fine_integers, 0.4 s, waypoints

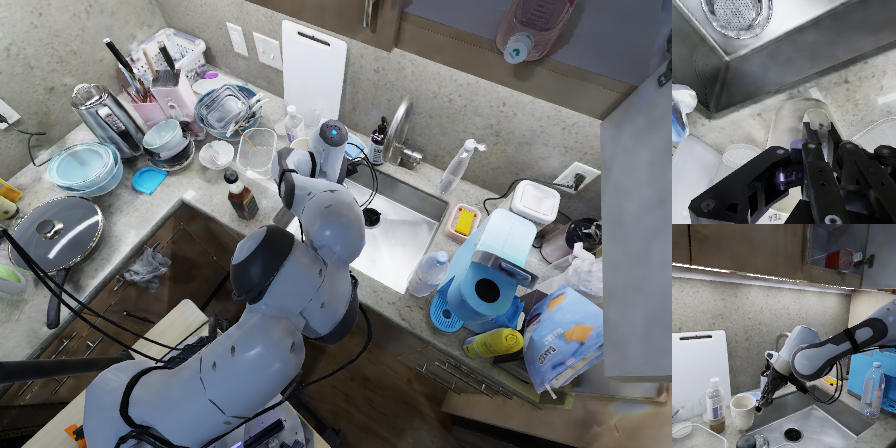R 709 327 113, 19 45 -88, -94 34 -3, 9. Camera 247 -162 971, 35 29 -89, 64 -77 1
70881,32689,11256,-15535,21968,3680,937

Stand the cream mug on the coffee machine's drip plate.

69316,32768,12173,-15657,21975,4109,19
